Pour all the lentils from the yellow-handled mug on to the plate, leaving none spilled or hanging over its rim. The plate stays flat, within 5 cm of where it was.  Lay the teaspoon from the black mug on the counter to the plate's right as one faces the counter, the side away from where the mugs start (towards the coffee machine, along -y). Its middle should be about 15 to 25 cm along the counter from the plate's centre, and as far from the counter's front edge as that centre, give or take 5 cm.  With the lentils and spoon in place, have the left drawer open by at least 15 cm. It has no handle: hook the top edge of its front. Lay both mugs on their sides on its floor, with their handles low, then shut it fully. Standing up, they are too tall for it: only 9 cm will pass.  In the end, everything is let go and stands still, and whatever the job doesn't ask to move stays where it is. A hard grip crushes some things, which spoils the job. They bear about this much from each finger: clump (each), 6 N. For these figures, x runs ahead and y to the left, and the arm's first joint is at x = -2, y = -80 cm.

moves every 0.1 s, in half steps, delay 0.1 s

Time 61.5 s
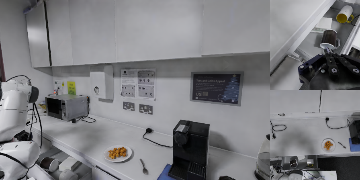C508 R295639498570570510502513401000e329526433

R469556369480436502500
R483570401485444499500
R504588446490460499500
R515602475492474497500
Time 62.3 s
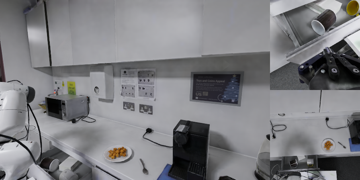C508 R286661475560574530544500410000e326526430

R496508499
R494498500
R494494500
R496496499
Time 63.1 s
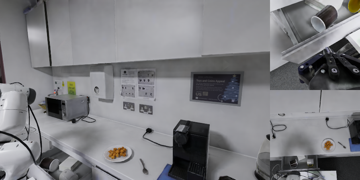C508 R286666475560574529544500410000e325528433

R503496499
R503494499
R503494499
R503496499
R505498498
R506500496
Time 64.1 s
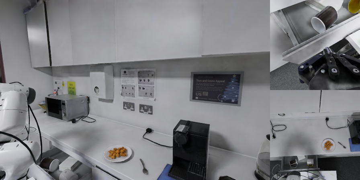C508 R286665475560574530545500411000e325528432

hold
R504500506
R508500513
R513500519
R515502524
R517502529
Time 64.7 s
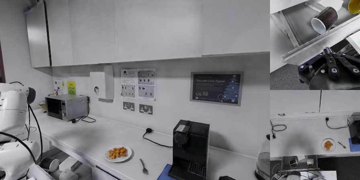C508 R287665476560574530544501410000e325527432

R520502534
R528500548
R535500558
R554500584
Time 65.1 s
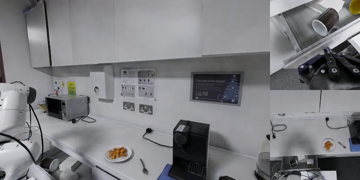C508 R290666479560574530543501410000e326527432

R569500608
R581500627
R588500638
R589500640
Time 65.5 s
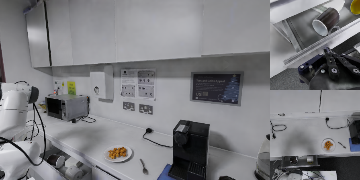C508 R297666490559575530544502410000e330527434

R588500638
R582502632
R577506628
R559510605
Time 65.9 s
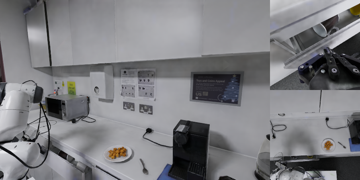C508 R309664507559575530544502410000e335527437

R544516587
R530518567
R520522553
R516522546
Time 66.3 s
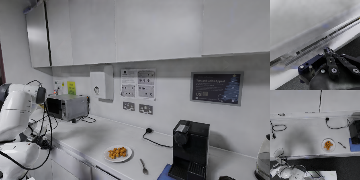C508 R317663518560574531543502410000e337529439

R516524546
R517524548
R520524551
R522524554
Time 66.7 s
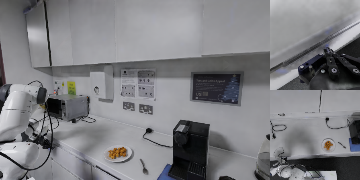C508 R318663520560574530543502410000e338529440

R523524556
R519522549
R519522549
R505522527
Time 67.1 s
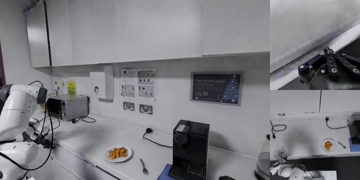C508 R319663521560574530544501410000e338530440

R490520505
R471516473496498499540
R450512443496498499540
R442482423496500499540
R447450414497502497540
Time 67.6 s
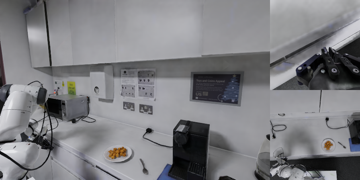C508 R316663520559575531545501411013e337530440

R466430427499504496540
R482424441500504494540
R501446460500504494540
R511472474498504495538
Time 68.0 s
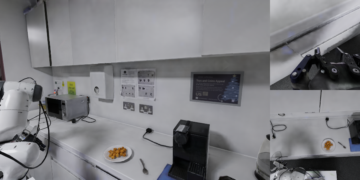C508 R306655509558575532546502411055e335524433

R514492484496504494529
R515502488493504496520
R512506489493504496510
R511506491493504496500
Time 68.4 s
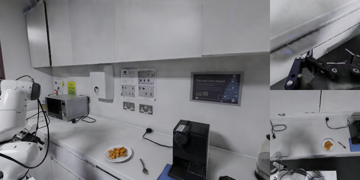C508 R306652508558575532546503411087e335522430

R508504494495502496500
R503506497
R501506498
R498506499
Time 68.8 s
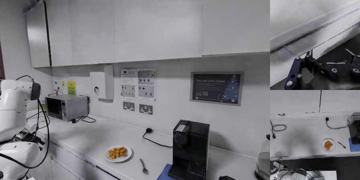C508 R308652507560574530544501410088e335522430

R497506501
R497506501
R497504503
R496500505
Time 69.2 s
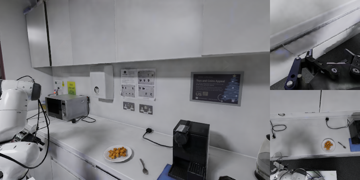C508 R308653506560574530544500410088e336522430

R496498505
R496498505
R496498505
R499500504
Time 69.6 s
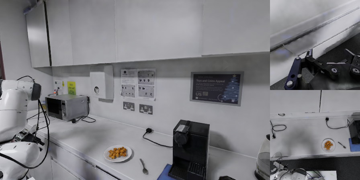C508 R308653506560574530544500410088e336522431

hold
hold
hold
hold
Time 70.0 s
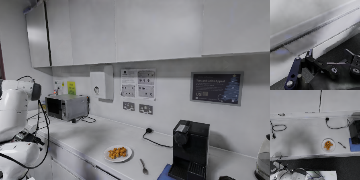C508 R308653507560574530544500410088e336523431

hold
hold
hold
hold
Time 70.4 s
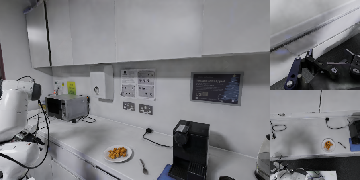C508 R308653507560574529544500410088e336523431

hold
hold
hold
hold
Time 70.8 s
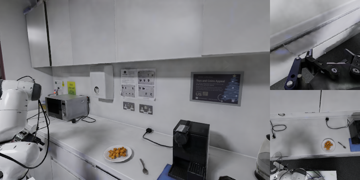C508 R308653507560574529544500410088e336523431

hold
hold
hold
hold
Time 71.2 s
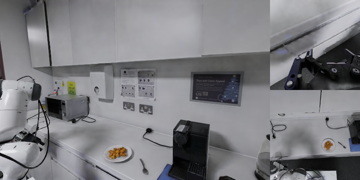C508 R308653507560574529544500410088e336523431

done
